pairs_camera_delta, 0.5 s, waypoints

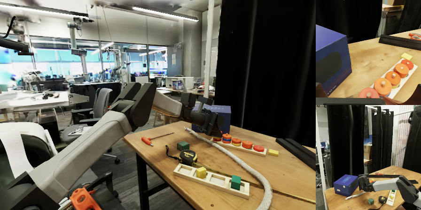R 268 131 710, 94 27 19, 15 19 -97, 54. Camera 330, -3 -98 -21

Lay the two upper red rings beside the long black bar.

grip=-54
